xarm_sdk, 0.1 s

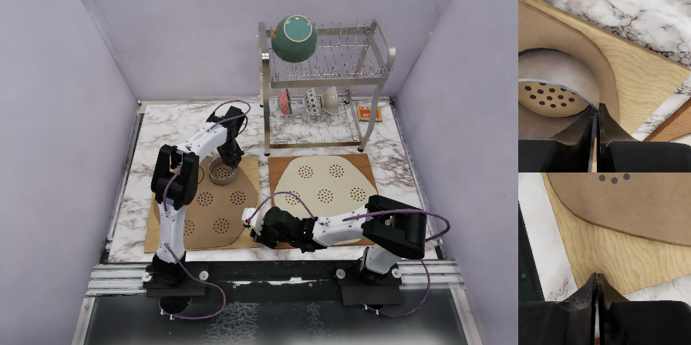R 118 51 31, 19 75 -64, 97 -25 0, 0. L 399 132 52, 22 3 -97, 43 -90 7, 4. Camera -165 40 972, 50 0 -87, -1 -100 0
right.set_servo_cartesian([117.6, 51.0, 30.8, 179.9, -50.6, 75.5])
right.set_gripper_position(0)
left.set_servo_cartesian([399.2, 131.8, 51.9, 175.8, -12.3, 26.4])
left.set_gripper_position(44)

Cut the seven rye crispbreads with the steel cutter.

right.set_servo_cartesian([110.8, 33.3, 7.7, 180.7, -45.4, 74.9])
left.set_servo_cartesian([379.2, 139.3, 26.1, 180.1, -8.0, 21.3])
left.set_gripper_position(0)
